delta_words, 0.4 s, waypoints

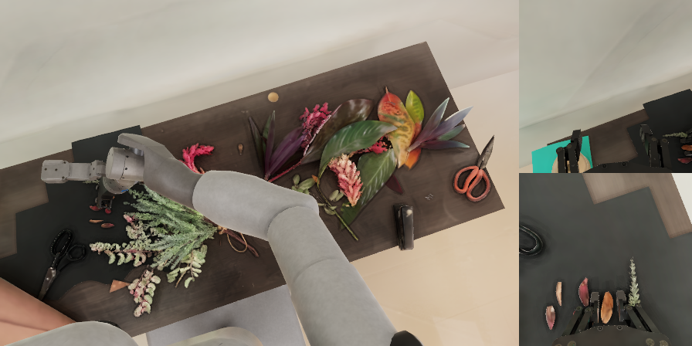R -370 998 228, -52 86 -1, -2 0 100, 22. L -560 768 210, -5 56 83, 100 3 4, 72. Camera 1018, 0 96 27, 100 0 0

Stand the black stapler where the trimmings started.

R right 20 up 52 near 4 ccw 2 tipright 1
